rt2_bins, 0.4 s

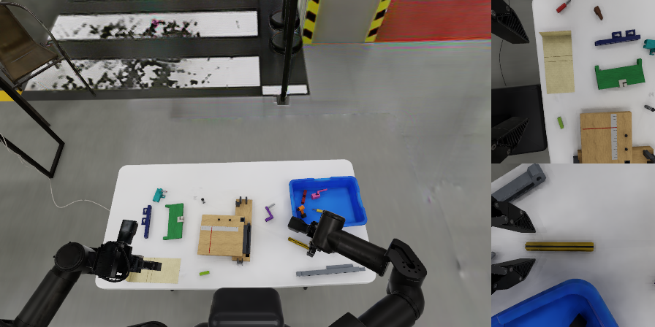R 372 -285 28, 0 0 -100, 90 -43 0, 42. L 254 353 243, 12 -8 -99, -9 -99 7, 104. Camera 55 -30 1339, 49 2 -87, 1 -100 -2

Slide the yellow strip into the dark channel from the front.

0 128 128 118 128 128 128 152 128 128 128 128 128 128 0
